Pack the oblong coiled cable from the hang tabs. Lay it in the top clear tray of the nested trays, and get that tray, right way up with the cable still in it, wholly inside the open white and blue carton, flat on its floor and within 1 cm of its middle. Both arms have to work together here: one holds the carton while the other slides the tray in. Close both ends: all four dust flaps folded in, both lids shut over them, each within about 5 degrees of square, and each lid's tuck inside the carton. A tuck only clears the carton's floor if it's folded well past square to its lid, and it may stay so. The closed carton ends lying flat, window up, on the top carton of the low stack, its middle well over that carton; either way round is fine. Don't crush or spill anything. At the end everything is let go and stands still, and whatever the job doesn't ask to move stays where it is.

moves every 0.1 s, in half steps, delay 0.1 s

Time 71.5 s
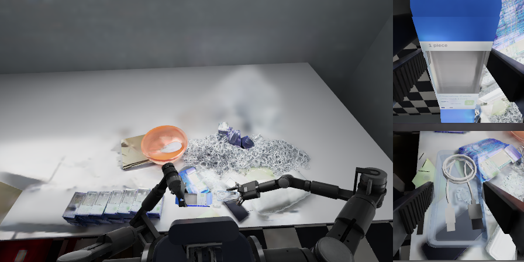C548 R543787373427568512512495599063e672697330 L484781366520598499503500600069e428757329

R513510521500512498500 L500500504500500494500
R513510523500512500500 L500500506500500492500e480504503
R513510523500512500500 L500500506e480502505
R513512523500512500500 L498500506500500496500
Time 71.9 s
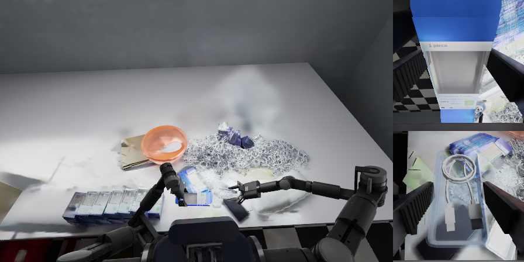C548 R546789377429568519521496598063e673695330 L484781366523597499504500600069e426757329

R509508512500506500500 L500500504
R509508512498508500500 L498502504498500494500
R511510521498512500500 L500500506498500492500
R513512521500512498500 L500500508500498494500
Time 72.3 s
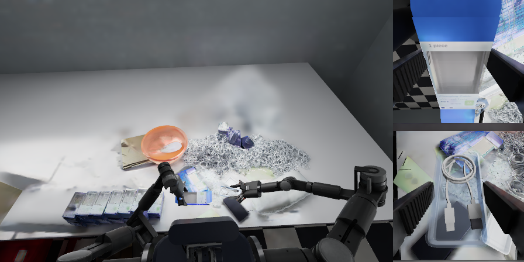C548 R548791381431568523528496596063e672694331 L484781368526596499503500600069e424758329

R513510521500514498500 L500500506500500494500
R513510523500512500500 L500500506498500492500e478502503
R511510523502510500500 L498500506498500492500e476502503
R513512523500514500500e481468523 L496502508500500494500
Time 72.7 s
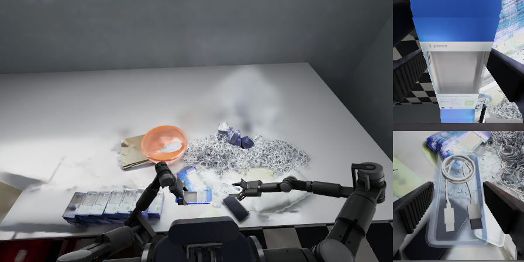C548 R551793386434568531538496592063e670690334 L485781368531595499503500600069e422758329

R513512519498512498500 L500500508500500494500
R513508523502510498500 L500500506500500494500
R511510523502510498500 L500500506500498492500
R507508512500506498500e431426557 L500500504e480500503
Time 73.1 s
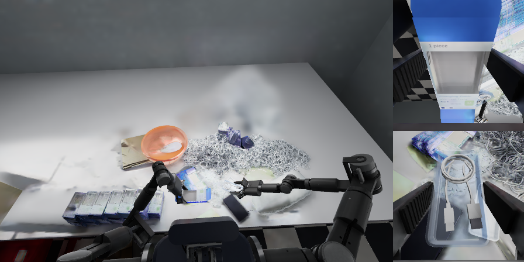C548 R554796391437568536547497588063e663681341 L485781370535594500503499600069e419759329

R507506512502506498500e431436553 L498500504e478498507
R511510519502510496500 L496500506500500496500
R513516519498514498500 L498500506
R513516515498510498500 L498500506498500494500
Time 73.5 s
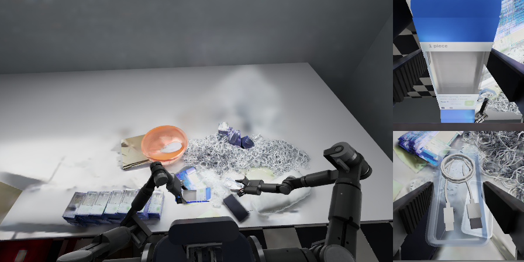C548 R557798395440569542555497584063e653672349 L484781370537593500503499600069e416759329

R513514519500512498500 L500500506498500494500
R508510510500506498500
R506514504498504500500e492506508
R509514514500508500500 L500498502e484498505
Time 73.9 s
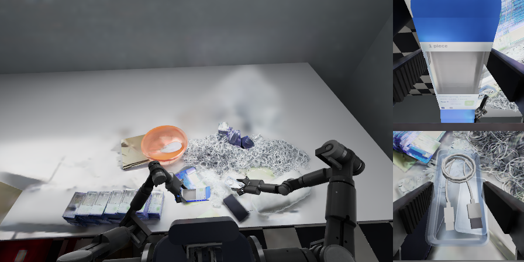C548 R559799399443569545560496580063e648671352 L484781371539592499503500600069e415760329

R509516512500508500500 L500498502500500496500e482498505
R506516508500506500500 L498502504
R508516510500506500500
R506514508500504500500
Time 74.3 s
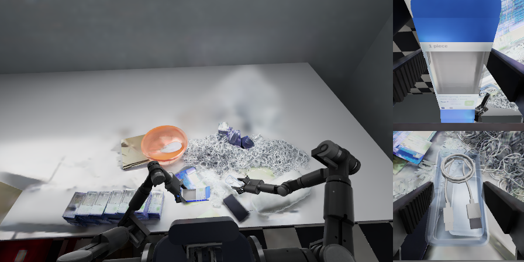C548 R560802402446569549564496577063e646673354 L484781371540592499503500600069e414760329

R506512508500506500500
R506510506 L500500502
R504508502498502498500
R504506504
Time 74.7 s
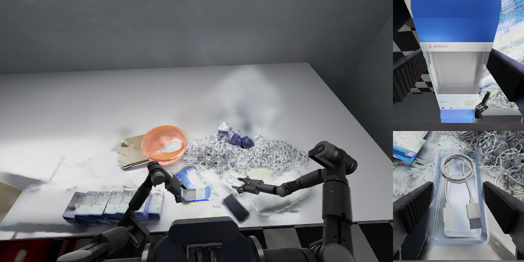C548 R562805403448569550567496574063e645674355 L484781371540592499503500600069e413760329

R500508504500502500500
R502510504 Le488498503
R502510500 Le488498503
R502508502
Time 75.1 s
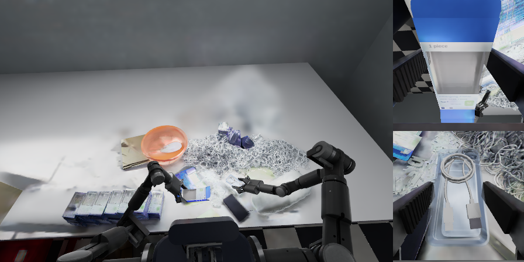C548 R562806404449569551567496574063e644675355 L485781371541591499503500600069e412759329

R502506502
R502506502500502500500
R502506502
R500506500
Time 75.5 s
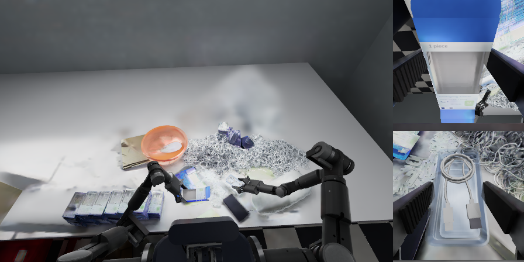C548 R562807404449569551568496573063e644676355 L484781371540591499503500600069e412759329

R500504502
R500504502500502502500
R502504502
R502506500
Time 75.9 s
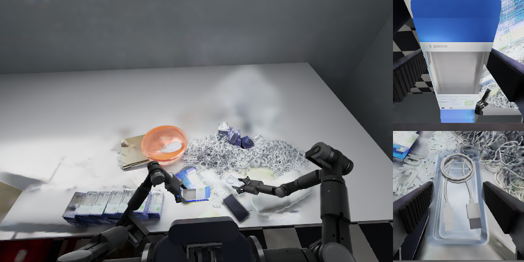C548 R562808405449569551568496573063e644678356 L484781371540591499503500600069e412759329

R502506502
R500506502
R502504502500502500500
R502504500
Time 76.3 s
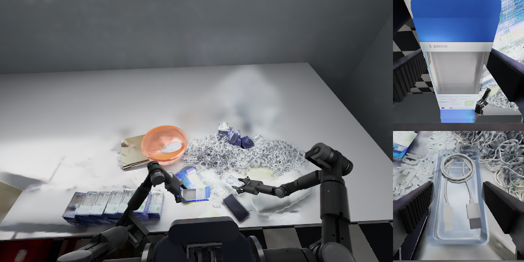C548 R563809405449569552569497572063e644679356 L484781371540591499503500600069e412759329

R500504500
hold
hold
hold
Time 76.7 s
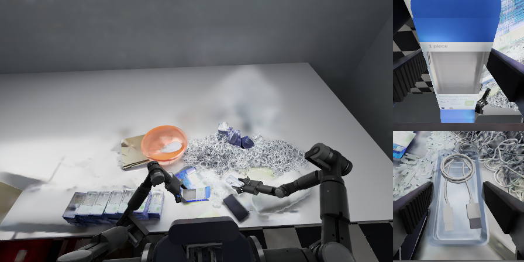C548 R563809405449569552569497572063e643679356 L484781371540591499503500600069e412759329

hold
R500504502
R498506504
R496508504
R496506502
R498506502
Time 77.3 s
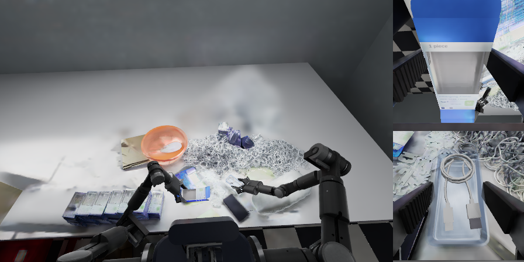C548 R562811406449569552569496572063e643680356 L484781371540591499503500600069e412759329

R498506502
R500504500
R500504500
R500506500
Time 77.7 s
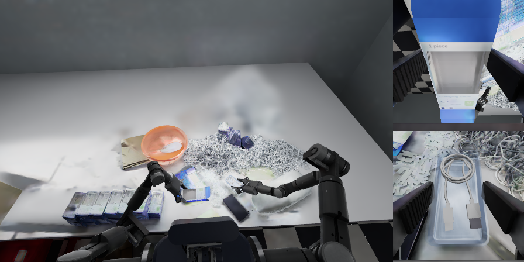C548 R562812406449569552569496572063e643681357 L484781371540591499503500600069e412759329

R500504500
R500504500
R500504500
R500504500
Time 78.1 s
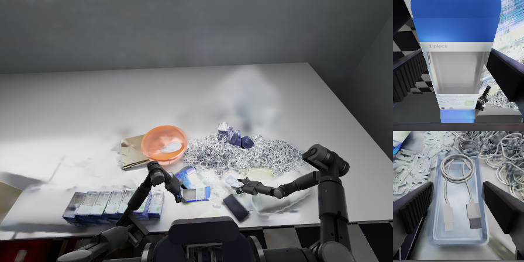C548 R562813406449569552569496572063e643682357 L484781371540591499503500600069e412759329

R500504500
R500506500
R500506500
R500506500
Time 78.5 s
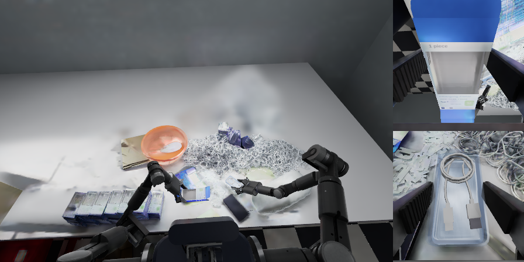C548 R562814406449569552569496572063e643683357 L484781371540591499503500600069e412759329

hold
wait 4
R502498498
R504496496
R504498496
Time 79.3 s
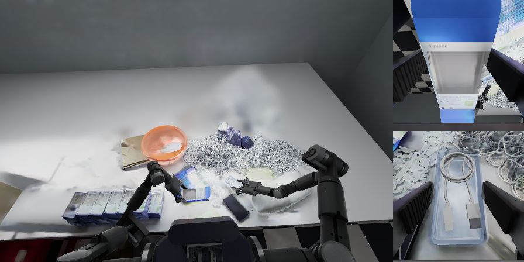C548 R562814406449569552569497572063e642683357 L484781371540591499503500600069e412759329

R502500498500500498500
R502502498496498494500
R500502498492498492500
hold
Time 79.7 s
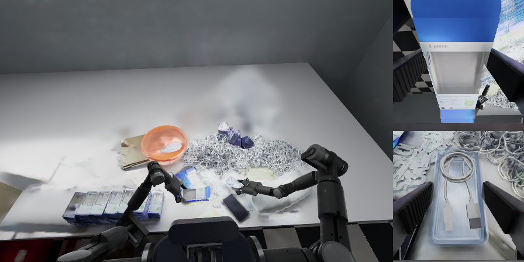C548 R563815405452572550569496572063e641681357 L484781371540591499503500600069e412759329

R498496502
hold
hold
hold
R500500500500500500514
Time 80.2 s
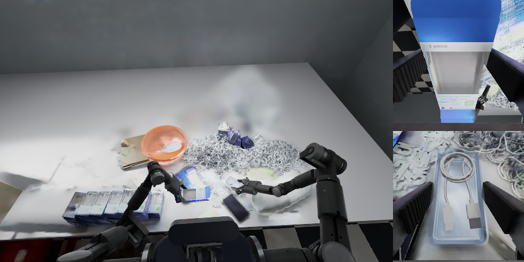C548 R563814405452572549569496573063e640680358 L484781371540591499503500600069e412759329

R500500500500500500513
R500500500500500500510
hold
hold
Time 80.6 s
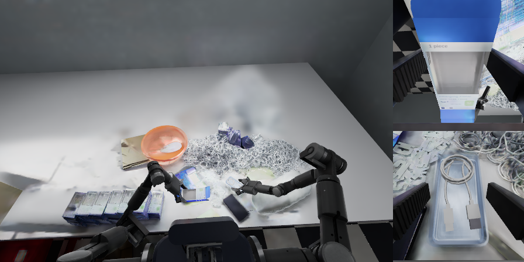C548 R563814405452572549569496573073e639679358 L484781371540591499503500600069e412759329

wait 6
R500488500496500496500
R502478500490500492500
R498480502494500494500
R498488504490500490500
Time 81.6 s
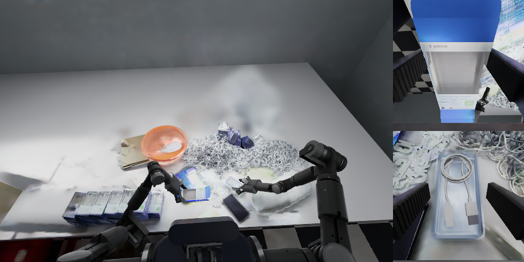C548 R563811406455576547569496572073e635672359 L484781371540591499503500600069e412759329

R502498498481500481500
R498492506481500479500
R494492506481498479500
R496496502479498479500
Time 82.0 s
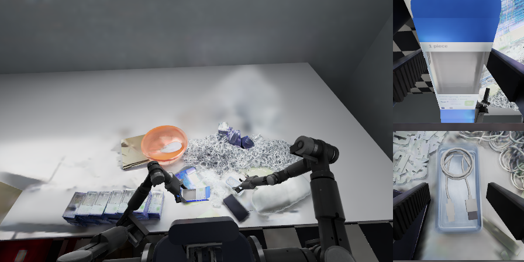C548 R565812404468589533569498572073e621663361 L484781371540591499503500600069e412759329

R496494504479500479500
R496496504479500479500
R498498502479498479500
R498498504479498479500e472514507
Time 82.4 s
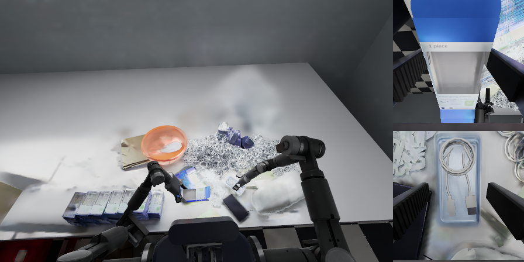C548 R565812403483597516569500572073e608659362 L484781371540591499503500600069e412759329

R496500502479500479500e482528509
R494500506481502481500
R494502502481500479500
R494502504489498487500
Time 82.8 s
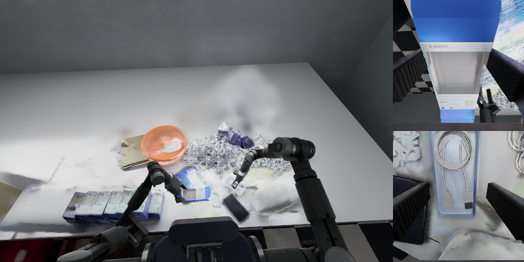C548 R566812403500600500570500572073e602662364 L484781371540591499503500600069e412759329

R492502504e506518504
Re518508501
hold
hold
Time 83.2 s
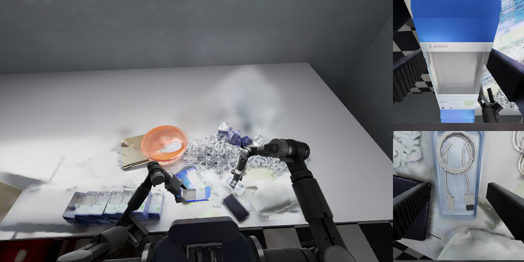C548 R565812403501600499569500573073e599665365 L484781371540591499503500600069e412759329

hold
hold
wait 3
R498496500500500502494
R494492502502500502494
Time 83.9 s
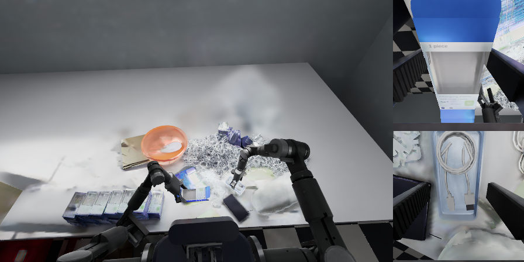C548 R565812403501600499569500573072e600665365 L484781371540591499503500600069e412759329

R496494502500500500494
R498498500500500500488
R500502502500500500488e512508501
R502502500500500498488e514510503
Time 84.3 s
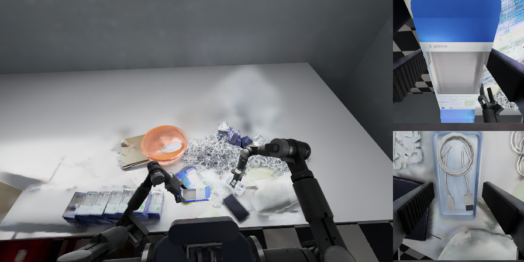C548 R565811404501600499569500573054e600665365 L484781371540591499503500600069e412759329

R496504500500500500488
R498504500500500502488
R500506500500500500492
R500506500
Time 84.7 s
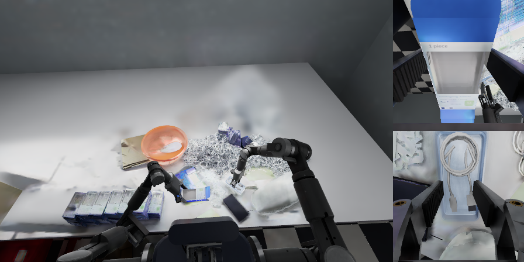C548 R564812404500600499569500573040e602667365 L484781371540591499503500600069e412759329

R500506500
R500504500
R500504500
hold
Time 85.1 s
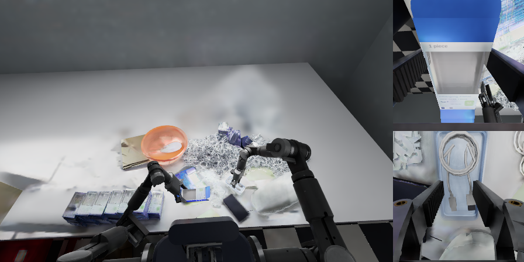C548 R564813404501600499569500573041e602667365 L484781371540591499503500600069e412759329

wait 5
R502502500
R502504500
R502504500
hold
hold
hold
R500502498500500500510
R500502498500500500510
R500502500500500500508
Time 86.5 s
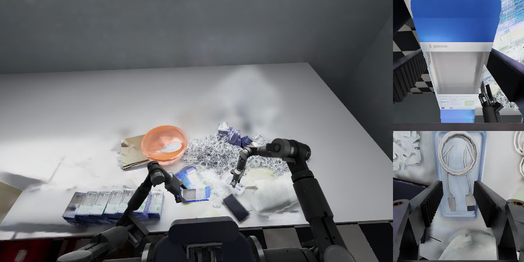C548 R564813404501600500569500573043e601668365 L484781371540591499503500600069e412759329

R500502500500500500508
R500502498500500500508
R500502498500500500508
R500502500500500500508
R500502500500500500508
R500502500500500500508
R500498498500500500508
R500496496500500500508
R500494498500500500508
R500492500500500500508
R500492502500500500508
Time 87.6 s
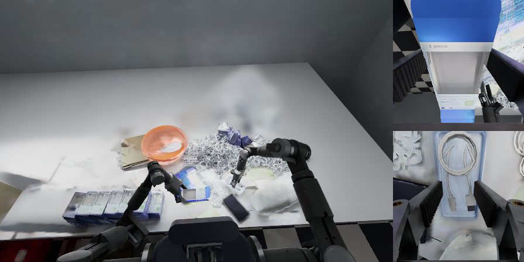C548 R564812404500600500569500573043e602667365 L484781371540591499503500600069e412759329

R500490500500500500508
R500488500500500500508
R500486502500500500508
R500482502500500500508
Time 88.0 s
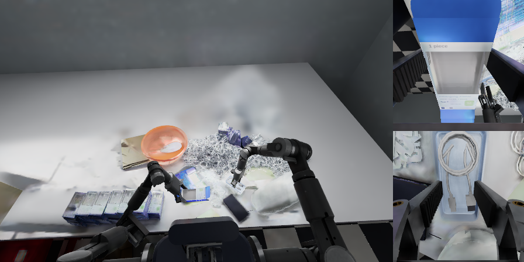C548 R565810404501600500569500573043e602665365 L484781371540591499503500600069e412759329

R500478502500500500508
R500486502500500500508
R500496502500500500508
R500498500500500500508
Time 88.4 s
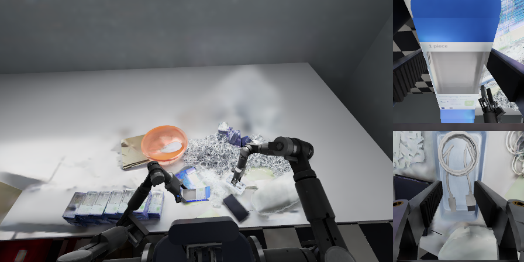C548 R565808404501600499569500573043e602663364 L484781371540591499503500600069e412759329

R500498500500500500508
R500500500500500500508
R500500500500500500508
R500500500500500500508
R496500490500502500508
R495500476500504500508
R493500472502504500508
R495498478500502500508
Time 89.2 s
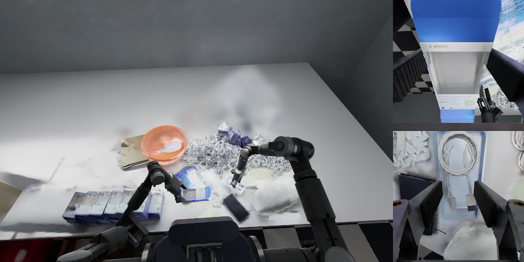C548 R564808400500600500571500570043e602662364 L484781371540591499503500600069e412759329

R495498478500502500508
R493500476500506500508
R495500472500504500508
R493500472500504500508
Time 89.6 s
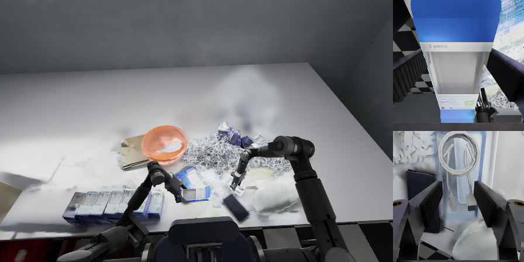C548 R562808395500600500573500568043e601659363 L484781371540591499503500600069e412759329

R497498482500502500508
R495498484500502500508e504498498
R495500478500504500508e502496498
R491500472500504500508
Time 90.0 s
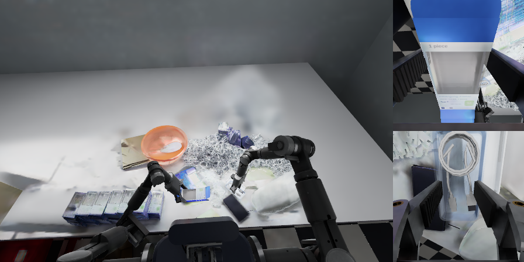C548 R562808390500600500575500566043e600657362 L484781371540591499503500600069e412759329

R493500472500504500508
R495498484500502500508
R497500484500504498508
R495504476500504500508
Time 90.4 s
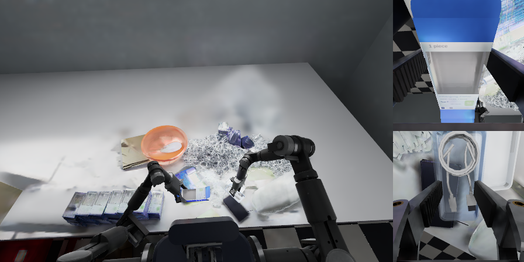C548 R560808386500600500577500563043e599655361 L484781371540591499503500600069e412759329

R495504472500502500508e502500500
R497502476500504500508e504500500
R493506478498504500508
R499510478500504500508
